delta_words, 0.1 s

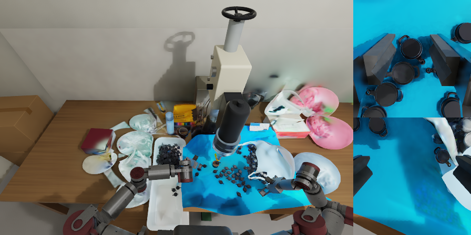R 534 1063 357, -2 95 30, 79 -17 59, 82. L 130 1114 540, 27 87 42, 84 0 -55, 36. Camera 1222, -1 75 66, 100 1 0

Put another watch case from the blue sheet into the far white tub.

R right 0 L left 1 down 2 away 1 tipright 1 close 25
